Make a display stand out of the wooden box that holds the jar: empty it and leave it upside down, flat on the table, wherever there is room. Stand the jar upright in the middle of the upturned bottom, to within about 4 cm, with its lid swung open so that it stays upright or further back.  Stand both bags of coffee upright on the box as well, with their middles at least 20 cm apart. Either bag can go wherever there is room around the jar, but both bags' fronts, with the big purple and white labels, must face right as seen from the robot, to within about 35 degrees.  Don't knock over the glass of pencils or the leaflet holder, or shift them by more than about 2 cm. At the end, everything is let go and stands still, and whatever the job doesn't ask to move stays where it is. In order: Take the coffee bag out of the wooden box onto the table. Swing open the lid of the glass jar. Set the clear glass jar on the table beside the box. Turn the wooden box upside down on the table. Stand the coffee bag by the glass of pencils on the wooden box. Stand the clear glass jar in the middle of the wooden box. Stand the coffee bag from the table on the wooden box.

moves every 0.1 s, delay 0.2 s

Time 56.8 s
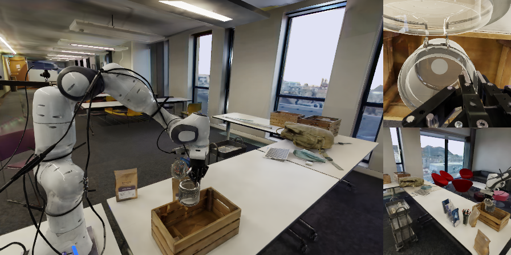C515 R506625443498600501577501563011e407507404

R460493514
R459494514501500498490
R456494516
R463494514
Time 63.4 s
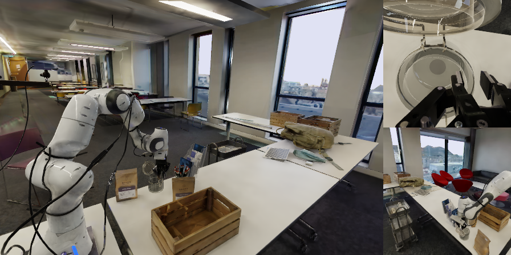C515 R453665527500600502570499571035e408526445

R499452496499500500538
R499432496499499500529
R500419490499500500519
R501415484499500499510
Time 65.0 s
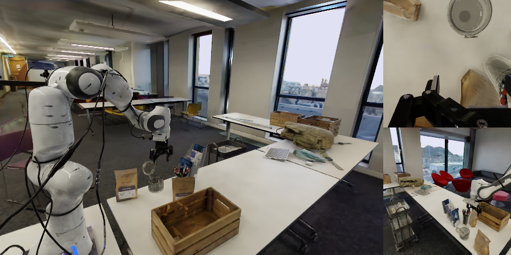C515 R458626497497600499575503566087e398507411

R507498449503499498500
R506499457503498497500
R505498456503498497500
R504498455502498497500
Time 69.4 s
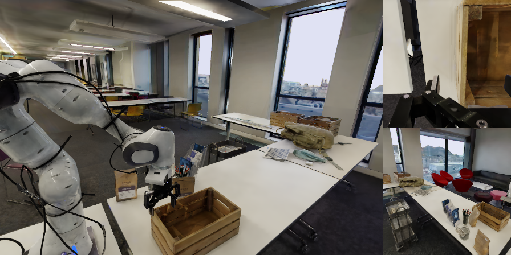C515 R473631404499600501583500556087e375507373

hold
hold
R500508500500500500460
R500518500500500500460
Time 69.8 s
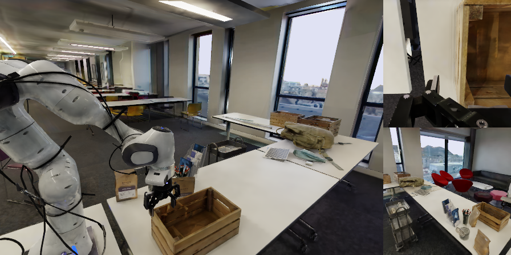C515 R473632404500600501582500557087e375507373

R499530500499500500460
R499538499499500501464
R500536499498500502475
R501533499498500502485
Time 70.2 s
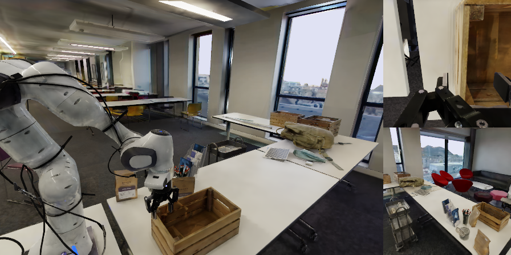C515 R473636404501600503582498557059e377506374

R503528501499501502495
R503525503
R502521504
R502516504
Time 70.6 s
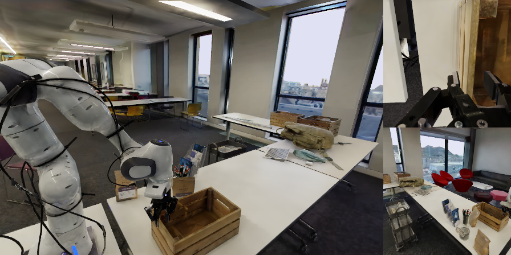C515 R473644403501600501582498557039e384505379

R502514504
R502512504
R501513503
R501513503
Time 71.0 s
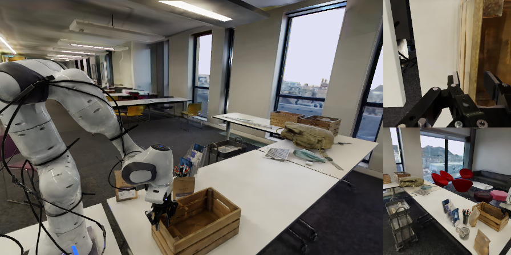C515 R473648403501600501582499557039e389505382

R501513503
R501510504
R501508504
R501505504
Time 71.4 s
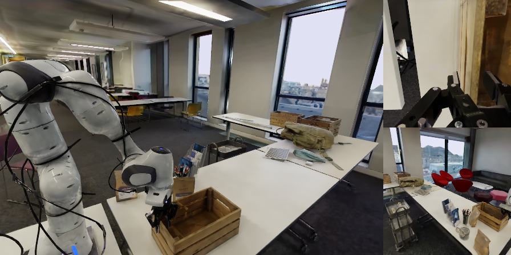C515 R473651403500600501582499557039e392504384

R501504503
R501503503
R501503503
R501503503
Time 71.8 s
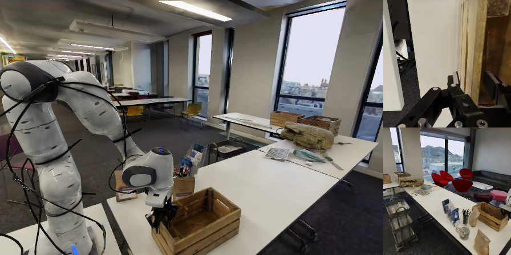C515 R473652403500600501582499557039e393504384

R502502502
R502501500
R503500499
R503499499
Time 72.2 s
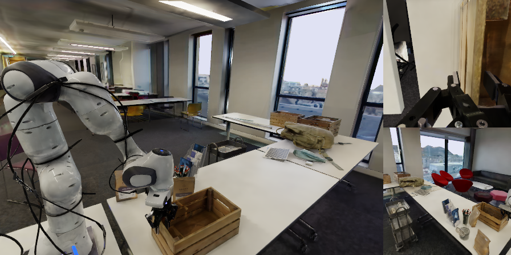C515 R473653404499600502583500556039e394504385

R502499500
hold
hold
hold
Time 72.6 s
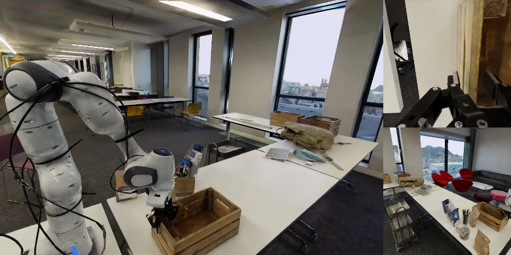C515 R474653404500600501583500556039e395505386

hold
R499500500500500500460
R499500500500500500460
R499500500500500500463
R499500500500500500473
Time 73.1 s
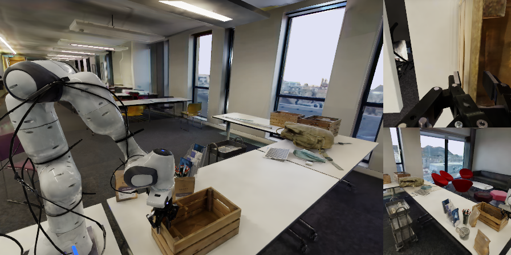C515 R474653404500600501583500556032e395505386

R499500500500500500483
R499499500500499500488
R499499500500499500488
R499499500500499500488
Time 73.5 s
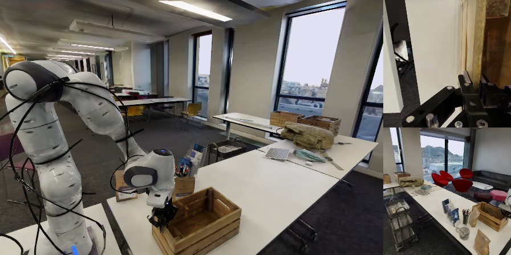C515 R474653404499600501583500556012e395505386

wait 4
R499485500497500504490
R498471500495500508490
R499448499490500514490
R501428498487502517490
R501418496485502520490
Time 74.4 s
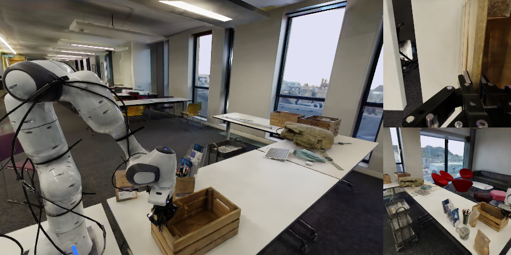C515 R472650404494600499582506558012e394504385

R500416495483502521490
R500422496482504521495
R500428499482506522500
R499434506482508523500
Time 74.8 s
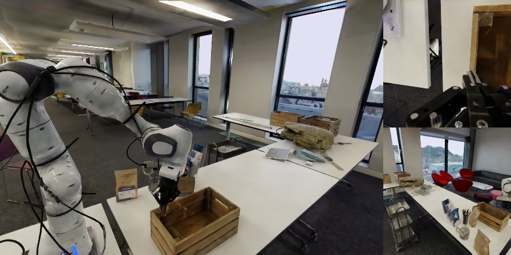C515 R472627404475596486577529557000e389504384

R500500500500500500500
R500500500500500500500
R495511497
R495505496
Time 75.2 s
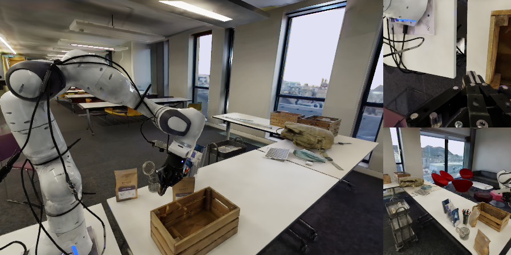C515 R471611404461589476572546552000e392504387

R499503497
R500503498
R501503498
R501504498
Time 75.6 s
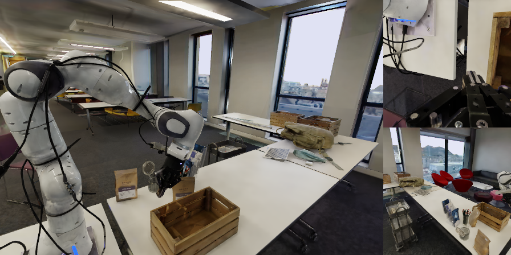C515 R470612403460589477572546553000e391504387

R501503498
R501502498
hold
hold
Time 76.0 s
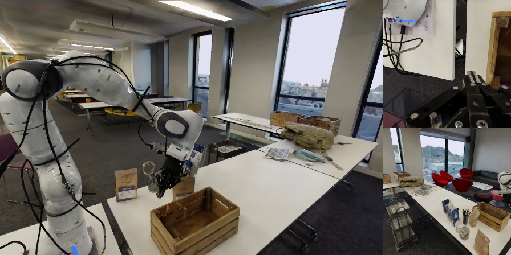C515 R470612403461590478572544553000e391504386

hold
hold
hold
R501508500501501496540
R501515500504500493540
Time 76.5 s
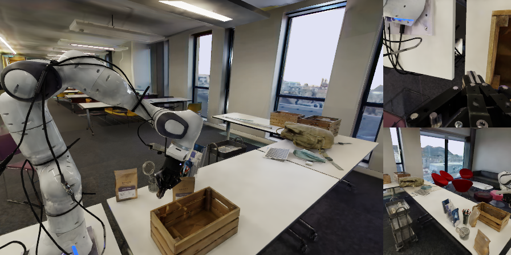C515 R470613403462590478573544553000e390504386

R501526499507500488540
R500533497510500485532
R499538497512500482522
R497540497513500481513
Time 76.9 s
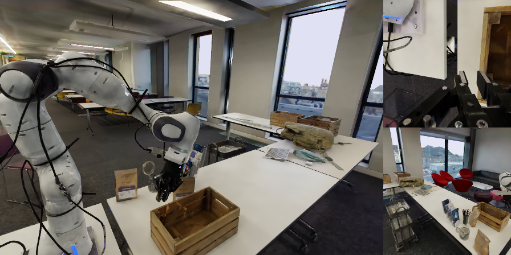C515 R472618403470593481576536555026e388504384

R496542498513500480500
R496543499513500480500
R496543499511499484500
R496540500508499489500
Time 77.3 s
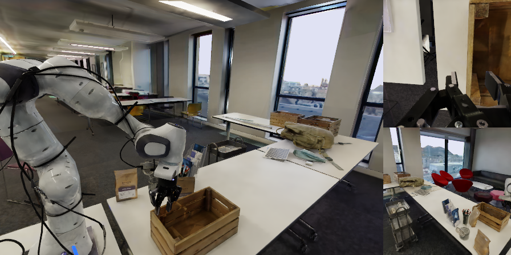C515 R474631402489599493581513557044e382505379

R497531499505499494500
R500527497502498497500
R503524495
R504524494
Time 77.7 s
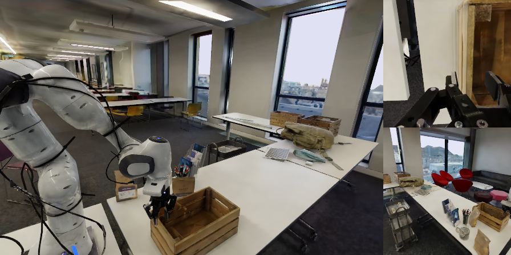C515 R472641403502600502582497557044e380505377

R503521494
R503519495
R503517497
R503516498
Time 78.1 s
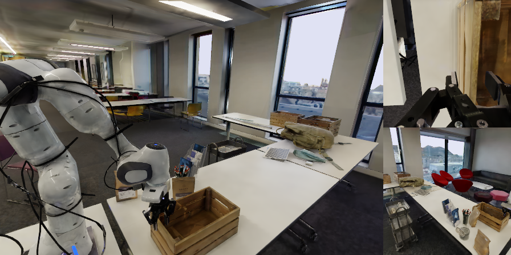C515 R472647402504600502582496557044e385505380

R503515498
R502515498
R502513498
R502510498
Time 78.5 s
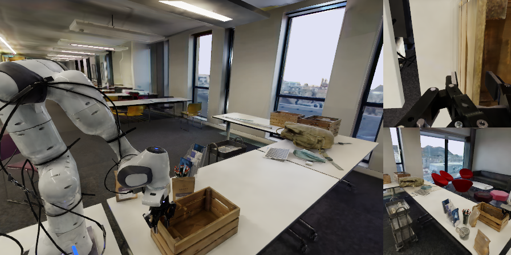C515 R472650402504600502582496558044e389504382

R502508498
R503506498
R503504498
R503504498
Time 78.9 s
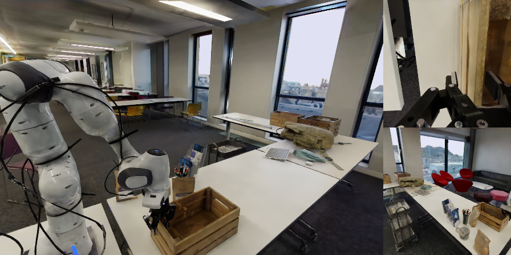C515 R472652402504600502582496558044e391504383

R503504498
R503503498
R504502498
R504501498
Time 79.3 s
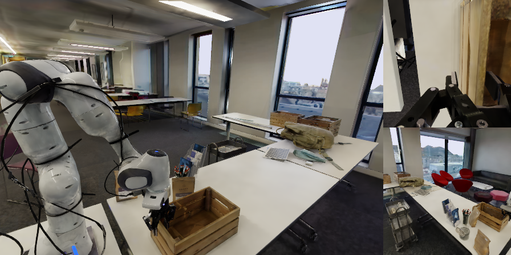C515 R472653402503600502581496558044e392504384

R503500499
hold
hold
hold
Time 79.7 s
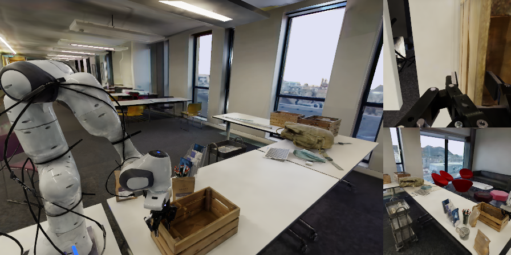C515 R473653402502600502581497558044e394504385

hold
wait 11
R499498502500500502460
R499497503499500503460
R499497503499500503460
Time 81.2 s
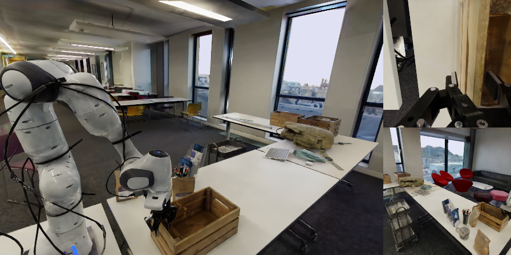C515 R473653402502600502581497558042e394504385

R501497503499500502469
R501498503499500501479
R500499501499500502488
R500491501497500504488
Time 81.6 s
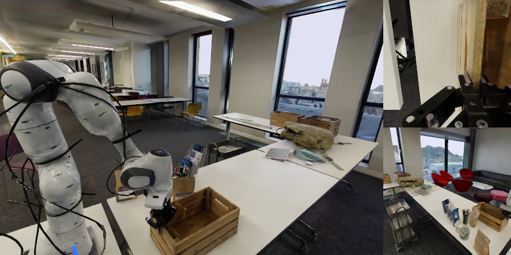C515 R473653402501600501581498559012e394504385

R500483501496500506488
R501472501494501508490
R503463500493501508490
R503452498491501510490
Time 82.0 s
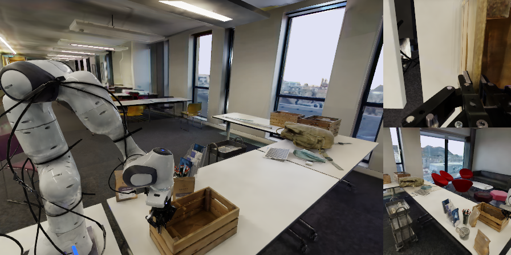C515 R472651403496600499581503559012e393504385

R504444496489501512490
R504435494486500514490
R505428493484500516490
R506426495483501518490
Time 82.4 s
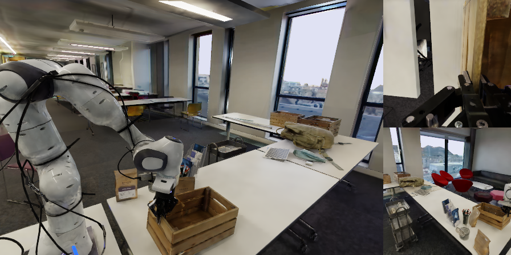C515 R470640404483598492579518558012e389504384

R507427497482503519490
R506428503482505520490
R507430507482507520490
R506437512484510520490
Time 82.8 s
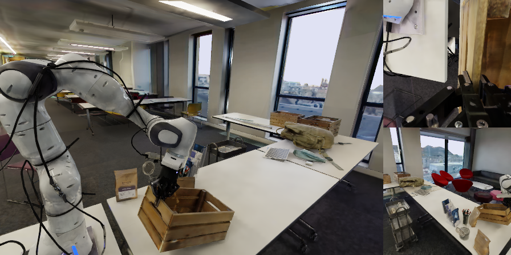C515 R468619402465591478573541554012e389504386

R506444515485514519490
R506454520487517517490
R506460523489520515490
R504467525490522513490
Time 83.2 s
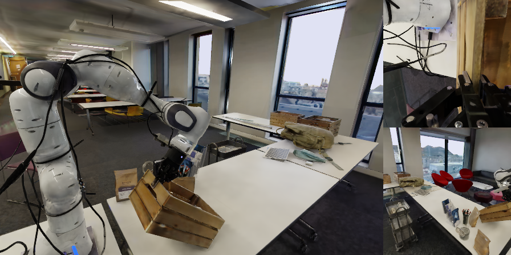C515 R465602405444578471566563541012e397505393

R503470526492523512490
R502473525493524512490
R500474525494525512490
R498475526495526512490
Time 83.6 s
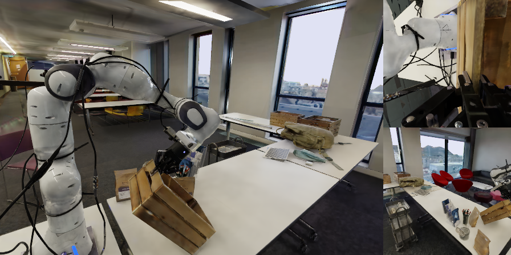C515 R462595412430567476562574525012e406506399

R496477527495526512490
R494478528496525512490
R493479528496525513490
R491480528497525513490
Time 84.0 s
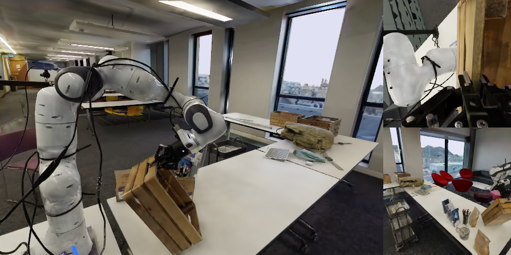C515 R459590422417556496555583506012e411508402

R489481528498525514490
R487484528499525514490
R484485528500525515490
R483487527502526515490
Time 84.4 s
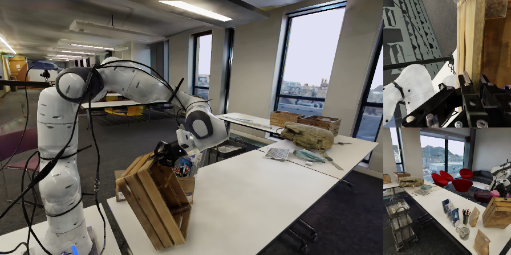C515 R456587432412546516545589494012e413509402

R482487527503526514490
R482488526503527513490
R482489526504527512490
R482490525505528512490
